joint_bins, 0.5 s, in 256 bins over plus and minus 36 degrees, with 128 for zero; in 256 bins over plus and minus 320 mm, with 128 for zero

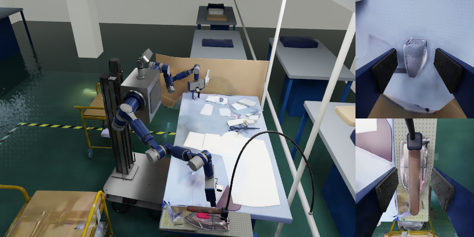R joints -27 58 110 -45 2 105 -43, 630 -620 177, 17 2 -98, 12 -99 0, 47. L joints -85 -52 63 -111 -41 118 63, 327 662 22, 0 1 -100, -81 -58 0, 53. Torso joints 507. Base. Head 6 52. Camera 652 -1523 1284, -18 80 -56, 97 22 0

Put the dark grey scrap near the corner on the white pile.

128 128 128 128 128 128 128 138 130 126 129 130 130 124 129 160 128 128 128 128 128 128
